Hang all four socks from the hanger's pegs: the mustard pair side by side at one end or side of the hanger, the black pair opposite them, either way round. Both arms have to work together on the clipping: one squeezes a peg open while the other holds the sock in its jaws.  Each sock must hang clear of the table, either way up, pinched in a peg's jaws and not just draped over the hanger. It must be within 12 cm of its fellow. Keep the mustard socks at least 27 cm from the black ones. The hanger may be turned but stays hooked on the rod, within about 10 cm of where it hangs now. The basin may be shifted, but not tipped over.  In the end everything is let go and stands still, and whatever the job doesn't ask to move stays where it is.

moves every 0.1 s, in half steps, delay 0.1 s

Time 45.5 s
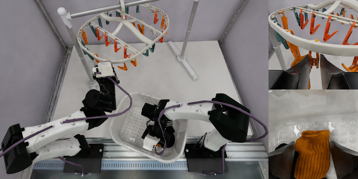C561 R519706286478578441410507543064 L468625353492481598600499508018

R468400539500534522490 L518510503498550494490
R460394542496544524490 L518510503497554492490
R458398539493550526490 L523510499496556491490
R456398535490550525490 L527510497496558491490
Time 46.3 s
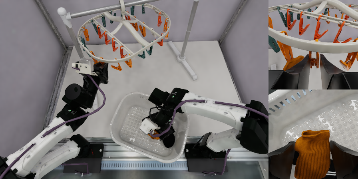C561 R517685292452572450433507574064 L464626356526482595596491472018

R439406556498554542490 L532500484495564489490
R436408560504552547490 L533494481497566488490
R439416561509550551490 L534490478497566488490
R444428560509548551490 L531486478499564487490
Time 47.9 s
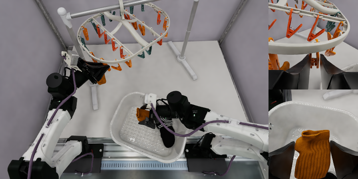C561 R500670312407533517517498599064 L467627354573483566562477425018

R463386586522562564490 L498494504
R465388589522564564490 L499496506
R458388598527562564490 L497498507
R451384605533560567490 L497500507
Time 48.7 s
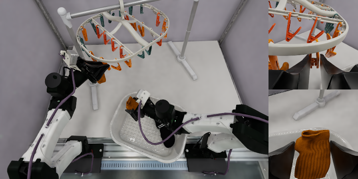C561 R489671328416514553553495585064 L467626354574481565561479424017

R482366550528524551490 L498502504
R462372570532532553490
R453384575534532552490
R452404576534534549490
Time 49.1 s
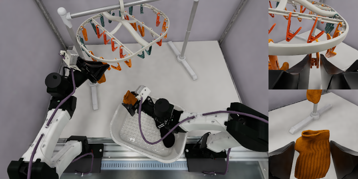C561 R486664332419503559559496581064 L467626354574481565562478424017

R463402572534534549490
R468390565535532551490
R477388557535526551490
R487392546534518549490
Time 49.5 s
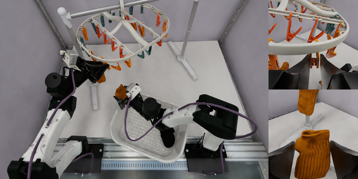C561 R475665343428491568569494572064 L467625354573481566562478425017

R498400534528512544490
R503408531528510539490
R506410527527508538490
R502414529527508538490
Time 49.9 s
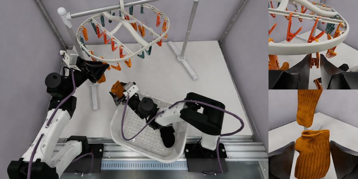C561 R471661346431480569571495570064 L467625354573481566562478425017

R506424525523506533490
R512422519519506530490
R514414515518504529490
R514410510517504527490
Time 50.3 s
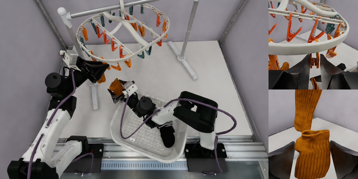C561 R470660349433474570573496568064 L467625354573481566562478425017

R514410510516504525490
R515416509515504524490
R517420508517504522490
R517424508516504521490
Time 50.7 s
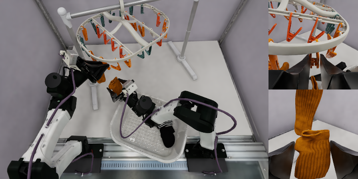C561 R469658349433472569573496568064 L467625354573481566562478425017

R517424508516504521490
R517424508514504522490
R517424508514504522490
R518428505514504522490
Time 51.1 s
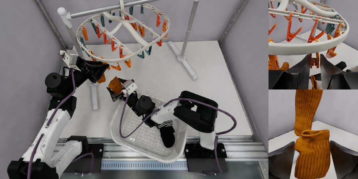C561 R469657350434472570573496568064 L467625354573481566562478425017

R517436501513502520490
R512448497511500517490
R508464497508500512490
R503482498504500507490
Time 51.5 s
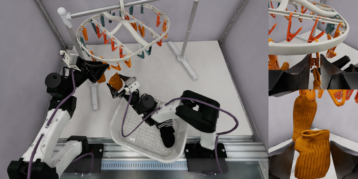C561 R471650351437463569574498567064 L467625354573481566562478425017

hold
R499508498
R497510499
R497512499
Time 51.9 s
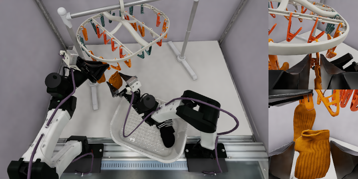C561 R471647350439460568574499567064 L467625354573481566562478425017

R497512499
R497512499
R498512501
R498512501
R498512501
R497512499
R493508500
R489506498
R483502496
R480498499
R481492500
R483492499
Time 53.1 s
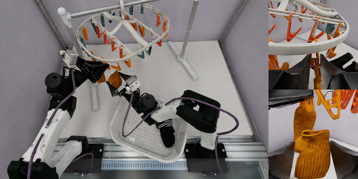C561 R471646351439460568575499567064 L467625354573481566562478425017

R486492500495500496490
R488488500
R490480499
R494470499
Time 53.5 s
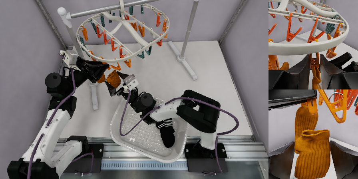C561 R469646351438461568574498567064 L467625354573481566562478425017

R496466498
R498466497
R500472496
R500480496
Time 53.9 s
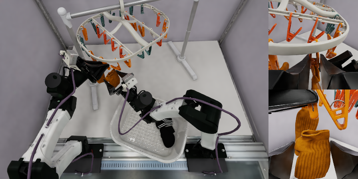C561 R468644352437462568574497567064 L467625354573481566562478425017

R500480496
R500478496
R502478496
R501478494
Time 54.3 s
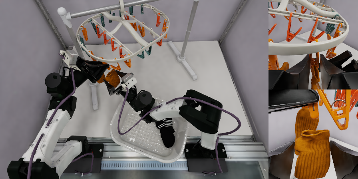C561 R468644352437463568574497567064 L467625354573481566562478425017

R501484497
R500494500
hold
R501508502
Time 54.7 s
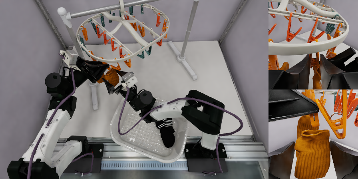C561 R468641351438461568574498567064 L467625354573481566562478425017

R500508500
R500506500
R500506500
R500506500
R500506500
R500506500
R500506500
R498500501
R497494502
